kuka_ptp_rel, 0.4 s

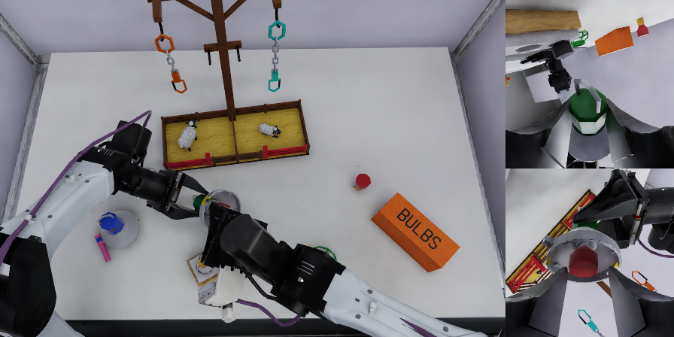R joints 58 83 60 -20 3 -106, 258 31 190, 42 60 -68, 12 71 69, 48. L joints -15 107 71 -44 50 -82, 297 76 127, -10 -76 -64, 90 -34 26, 36. Camera 68 -35 899, 37 2 -93, 0 -100 -2

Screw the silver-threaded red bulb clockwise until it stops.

R: PTP_REL {A1 0.00, A2 0.11, A3 0.16, A4 -0.04, A5 0.00, A6 0.00}
R: GRIP(49.3)
L: GRIP(0.0)
